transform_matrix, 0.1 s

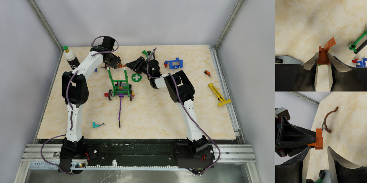R 524 47 90, 65 76 -3, 32 -32 -89, 34. L 525 114 91, 48 -11 -87, 69 -57 45, 17. Camera -158 -46 946, 49 4 -87, 1 -100 -4
right matrix: 0.685 0.320 0.655 0.524 -0.574 -0.318 0.755 0.047 0.450 -0.893 -0.034 0.090; gripper: 0.034
left matrix: 0.546 0.688 0.478 0.525 0.814 -0.571 -0.107 0.114 0.200 0.448 -0.872 0.091; gripper: 0.017

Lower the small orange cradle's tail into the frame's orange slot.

right matrix: 0.695 0.309 0.649 0.526 -0.570 -0.312 0.760 0.056 0.437 -0.898 -0.040 0.086
left gripper: 0.003
